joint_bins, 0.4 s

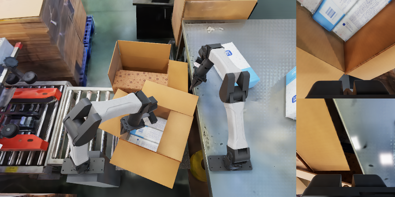R joints 7 147 133 -86 -23 26, 403 -212 365, -21 37 -91, -38 -89 -27, 0. L joints -55 110 77 -76 0 11, 140 167 383, -18 26 -95, -91 -42 6, 0. Camera -122 46 1212, 48 -1 -88, -2 -100 0

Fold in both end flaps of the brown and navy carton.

128 128 128 128 128 128 0 185 129 131 124 162 160 0
